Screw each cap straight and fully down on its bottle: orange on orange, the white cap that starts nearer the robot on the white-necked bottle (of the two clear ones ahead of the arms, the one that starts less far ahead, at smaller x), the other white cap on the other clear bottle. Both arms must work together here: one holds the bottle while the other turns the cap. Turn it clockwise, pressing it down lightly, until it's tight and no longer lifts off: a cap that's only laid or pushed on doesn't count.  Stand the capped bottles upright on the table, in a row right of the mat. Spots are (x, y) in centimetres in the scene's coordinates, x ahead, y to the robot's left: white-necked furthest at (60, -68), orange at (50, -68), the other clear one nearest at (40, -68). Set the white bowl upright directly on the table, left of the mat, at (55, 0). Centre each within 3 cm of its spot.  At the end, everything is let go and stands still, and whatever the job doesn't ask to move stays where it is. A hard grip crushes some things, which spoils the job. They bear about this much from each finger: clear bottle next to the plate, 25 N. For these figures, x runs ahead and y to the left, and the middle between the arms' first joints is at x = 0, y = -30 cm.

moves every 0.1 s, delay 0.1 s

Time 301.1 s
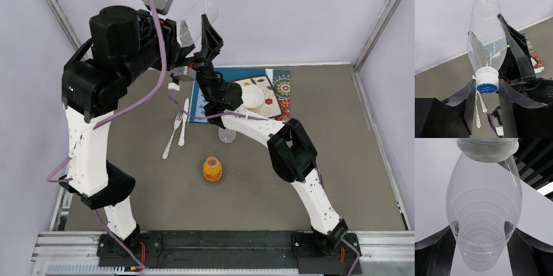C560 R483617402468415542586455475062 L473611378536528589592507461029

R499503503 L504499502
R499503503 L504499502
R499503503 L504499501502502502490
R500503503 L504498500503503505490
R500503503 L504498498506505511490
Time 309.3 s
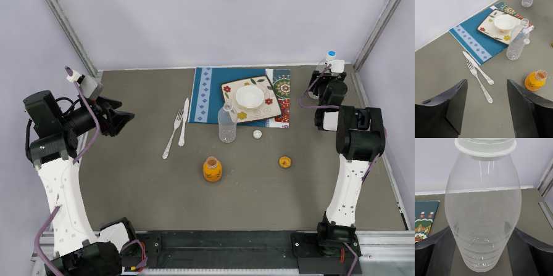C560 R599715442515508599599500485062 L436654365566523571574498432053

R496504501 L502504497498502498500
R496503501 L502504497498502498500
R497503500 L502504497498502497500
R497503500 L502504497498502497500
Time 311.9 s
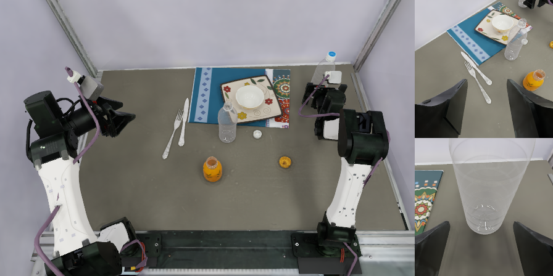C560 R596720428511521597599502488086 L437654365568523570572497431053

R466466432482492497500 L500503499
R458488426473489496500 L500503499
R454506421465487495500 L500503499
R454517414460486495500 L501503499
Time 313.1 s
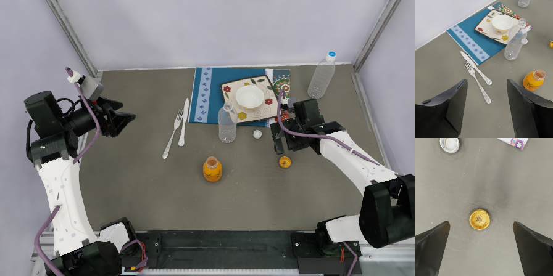C560 R555719367484586547596504527086 L437654365568523570572497431053

R508532489497502496500 L500502499
R507525497500502497500 L501502499
R505512505504502498500 L501502499
R504506508506502499500 L500502499
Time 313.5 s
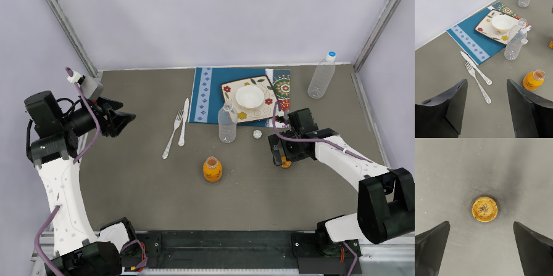C560 R556728362485590541596504526086 L437654365568523570572497431053

R505503506505502498500 L500502499
R505502504504502498500 L500502499
R505501504503502498500 L501502499
R505501503503502498500 L501502499
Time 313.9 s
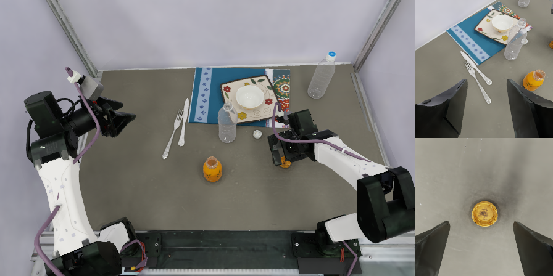C560 R556729363485589543596504526086 L437654365568523570572497431053

R506501503503502498500 L501502499
R506501502503502498500 L500502499
R506501502503501498500 L500502499
R506501502502502497500 L501502499
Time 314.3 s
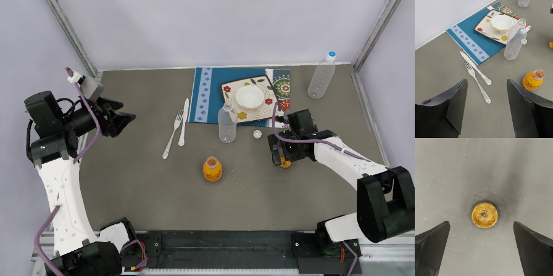C560 R555729364485589543597504526086 L437654365568523570572497431053

R506500502502502497500 L501502499
R506500502502501497500 L501502499
R506500502503501498500
R506499502503501498500
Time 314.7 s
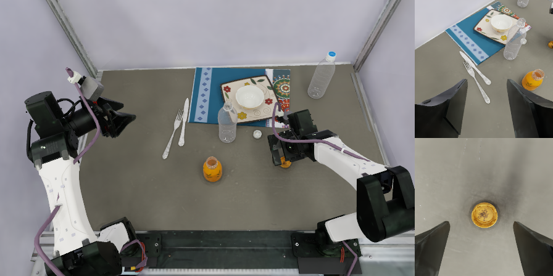C560 R556729364485589543597504526086 L437655364568523570572496431053

R506499502503501498500
R506499502503501498500
R506499502503501498500
R506499502503501498500
R505499502502501498500
R504498502502501498500
R503497502
R502497502
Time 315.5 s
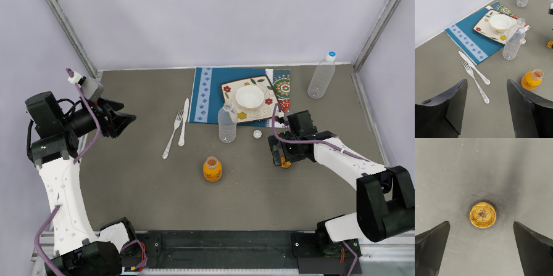C560 R556730363486589543597503525086 L437655364568523569572496431053

R502497502
R501497502
R501497502
R501497502
R502497502
R501500502502500500474
R501503501502500500474
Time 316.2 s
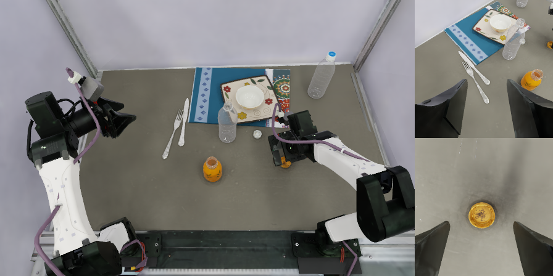C560 R556730364487589543597502525083 L437655364568523569572495431053

R500506501502500500481
R500507501
R500506502
R500507503
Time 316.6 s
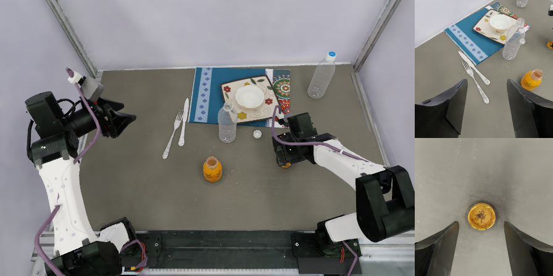C560 R557731363487589544597502525061 L437655364568523569572495431053

R501509502
R501512501
R501513501
R501514500
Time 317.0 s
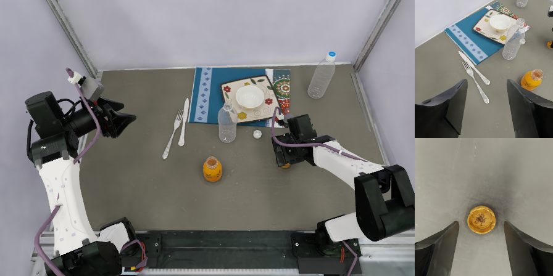C560 R556734364486588545597502525061 L437655364568523569572495431053

R501513501
R500510501
R500510501
R500510501
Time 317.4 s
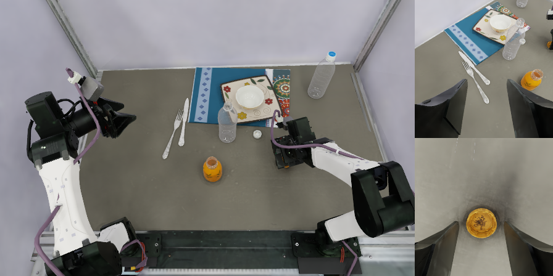C560 R556736364487588545597502525061 L437655364568523569572495431053

R501510501
R501511500
R501511501
R501510500
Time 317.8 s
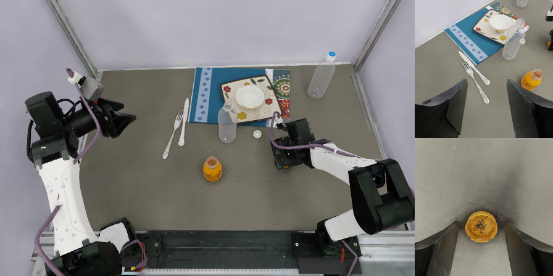C560 R556738364486588546597502525061 L437655364568523569572495431053

R501512498
R500500500500500500500
R500500500
hold
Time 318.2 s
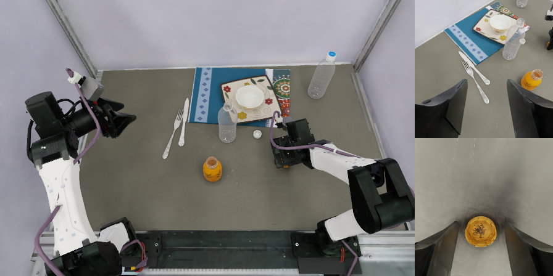C560 R556738365486586548597502524061 L437655364568523569572495431053

hold
R500501499499500500467 L499500500500500500517
R500501499499500500467 L499500500500500500517
R500501499499500500476 L500500500500500500513
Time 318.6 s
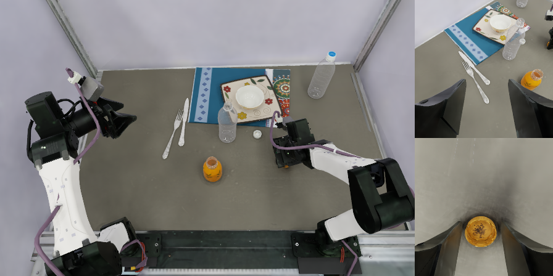C560 R556738365486586548597502524039 L437655364568523569572495431069

R500501499499500500490
R500501499499500500490
R500501499499500500490
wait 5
R500489499
R500477499
R494455499499501505490
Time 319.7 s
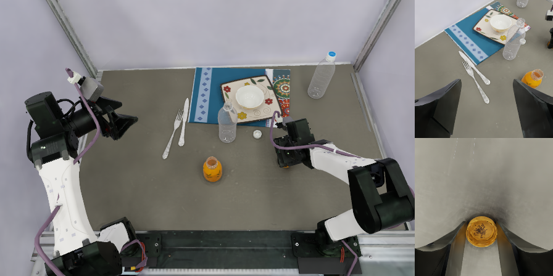C560 R556738365487587547597502524039 L437655364568523570572495431070

R487434502501502511490
R474423504501504523490
R464425500499505532490
R459437493494505539490 L511502498501506499500
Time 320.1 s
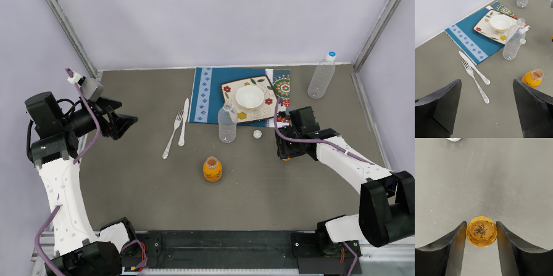C560 R552718367476584549596515522039 L437655364568523570572495431070

R455444489492505542490 L522503497501512497500
R451442490492505544490 L540506494502521495500
R449436493495505546490 L556506491504529493500
R448430497496505547490 L563508491505533491500
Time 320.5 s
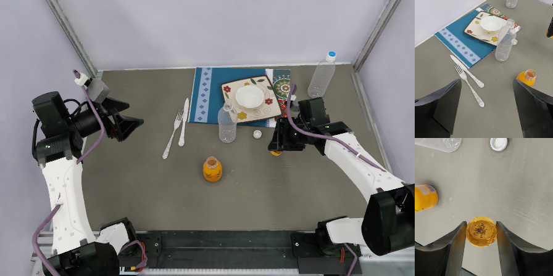C560 R542709364454577543588545513039 L444657363576520561563494423070

R449427500498506548490 L564507491505535490500
R449425502499506548490 L563505493505535490500
R449425501500506548490 L563504494506535490500
R450429498499505548490 L562502494507532491500
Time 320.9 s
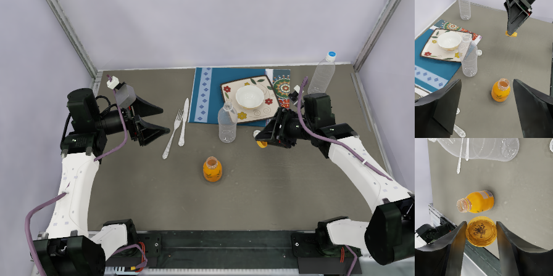C560 R530693364431556545564577502039 L465661360595511531532491406070

R450430495498504548490 L561501494507529491500
R451428496499504547490 L552496497507518493500
R452424497500505547490 L545493500506510495500
R458433499503504538490 L532491503504502497500
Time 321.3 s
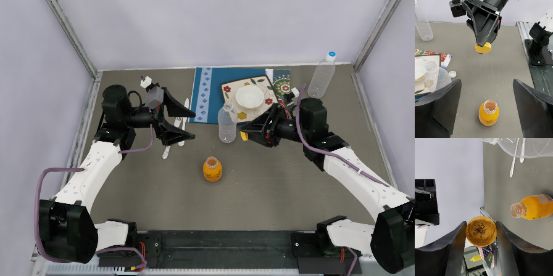C560 R516681363417529547529595492039 L483664357600503501502492400070

R465445502504505529490 L524492507503498498500
R478462505505505518490 L516495511501495499500
R487475506504505511490 L513496512501495500500
R495480504505504508490 L509496512500495500500
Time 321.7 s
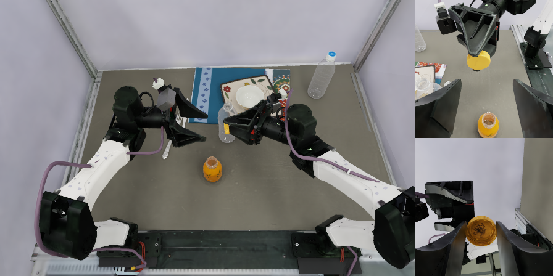C560 R505670362413509548505599490039 L490663355600501497497495400070

R498482503506503506490 L507495511501496500500
R499484501506502505490 L505497511500496500500
R499485500506501504490 L504497510500496500500
R499487499506501504490 L504497510500496500500
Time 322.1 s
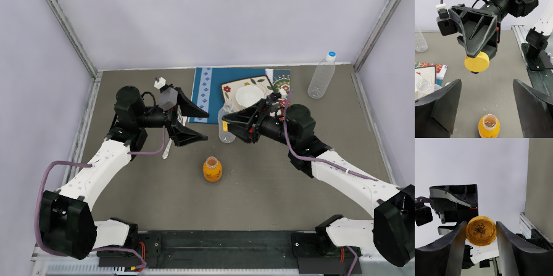C560 R504668363414507550502599490039 L491663355600501498498495400070

R499487499506500504490 L504497509500496500500
R499487499506500504490 L504497509500497500500
R498488498505500503490 L504497509500497500500
R499489498505500503490 L504497509500497500500
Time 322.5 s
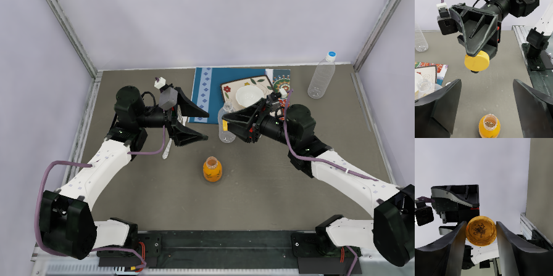C560 R504668363414506551502600490039 L491663355600501498498495400070

R499488498505500503490 L504497509500497500500
R499489498505500503490 L504497509500497500500
R499488498505500503490 L504497509500497500500
R499488498505500503490 L504497508
R499488498505500503490 L503498505
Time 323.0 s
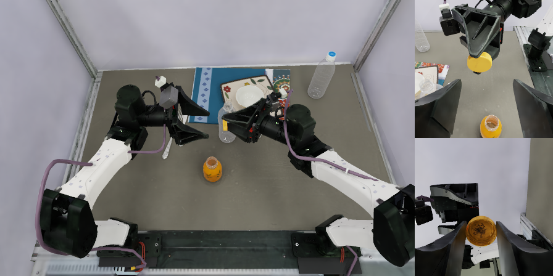C560 R504668363414506551502600490039 L492662357600501499499496400070

R499489498505500503490 L502499502
R499489498505500503490
R499489498505500503490
R499490498504500503490
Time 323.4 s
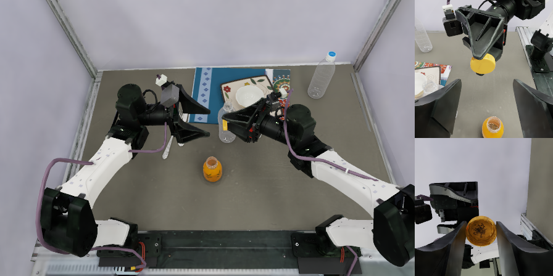C560 R504668363414506551501600491039 L492662358600501501501496400070

R499491498504500502490
R499491498504500502490
R499492498504500502490
R499491498504500502490
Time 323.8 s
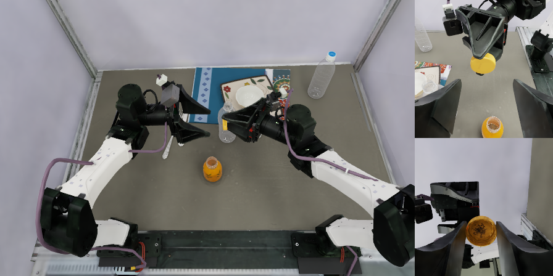C560 R504667363414505551501600491039 L492662358600501501501495400070

R499491498504500502490
R499491498504500502490
R499491498504500502490
R499496499502500501490 L506502500
R500501500499500500490 L512503501
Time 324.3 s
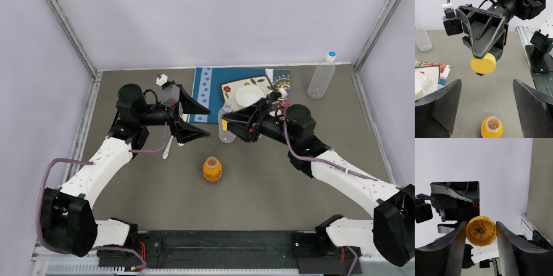C560 R504667363414505550501600492039 L492662358600501501501495400070

R501502501 L521506502
R501502501 L527508504
R501502501 L524505505
R501502501 L519501506503498499500
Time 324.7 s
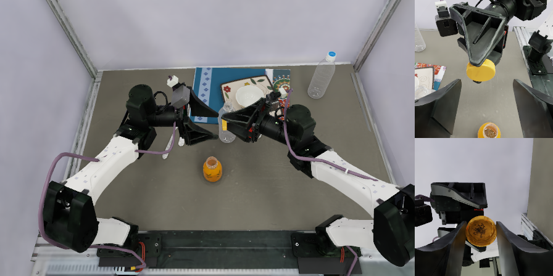C560 R504667363414505550501600492039 L500666357600503498499491400070

R501502501 L512495507505497498500
R501502501 L509493506506498498500
R501502501 L505494504505498498500
L503495503505499498500
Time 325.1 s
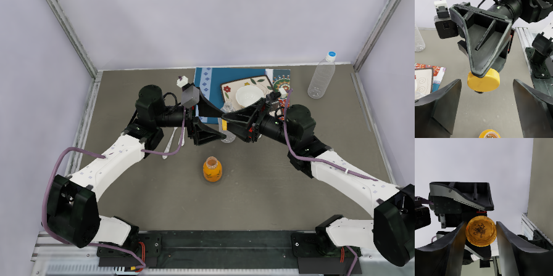C560 R504667363414505550501600491039 L504666358600503500501492400070

L501495503504499498500
L500495502504500498500
L500496502504500498500
L500496502504500498500
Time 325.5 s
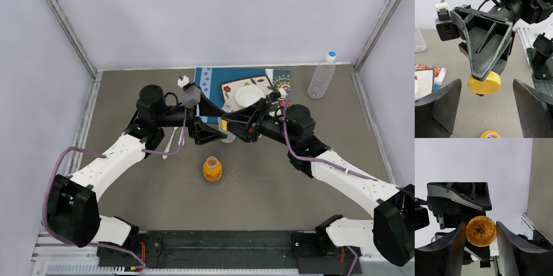C560 R504667363414505550501600491039 L504665358600503501501492400070

L500496502504500498500
L500496502503500499500
L500497501503500499500
L500497501503500499500
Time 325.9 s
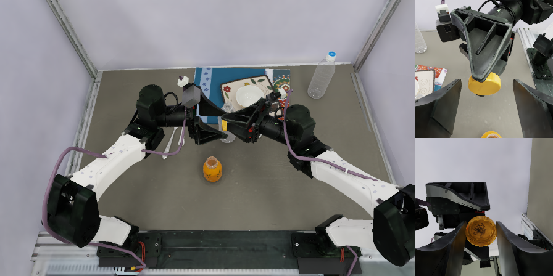C560 R504668363414506550501600491039 L504665358600502501501493400070

L500498501
L500498501
L500498501
L500498501
L500498501
L500498501
L500498501
L500498501
L500498501
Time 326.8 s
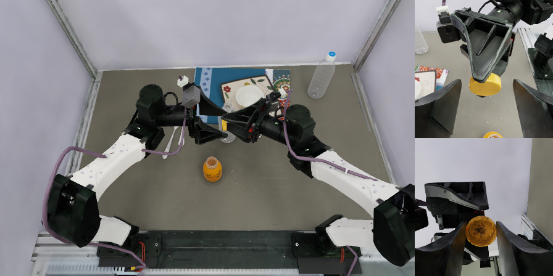C560 R504668363414506550501600491039 L504665358600502501501494400070

hold
hold
hold
hold
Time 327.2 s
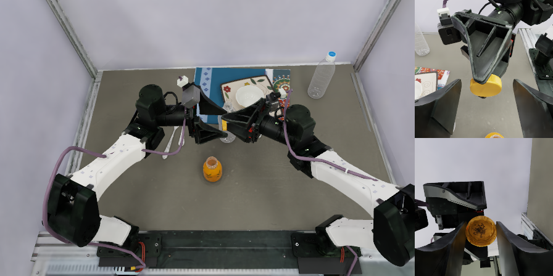C560 R504668363414506550501600491039 L504664358600502501501495400070

L499500499
L498500497
L498501497
L498500497
L498501497
L498501497
L498501497
L498500497
L498501497
L498501497
L498501497
L498501497
L498500497
L498501497
L498501497
L498501497
L498501497
L498501497
L498500498
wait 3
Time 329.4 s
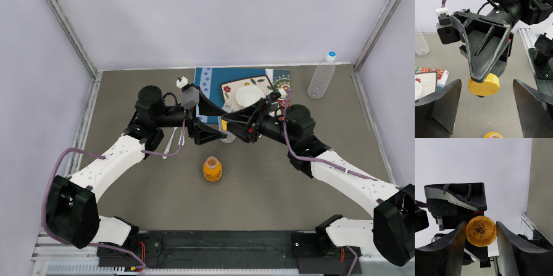C560 R504668363414506550501600491039 L503664358600502501501496400070

hold
L501499498499500499460
L503497496500501499460
L503497496500501499469
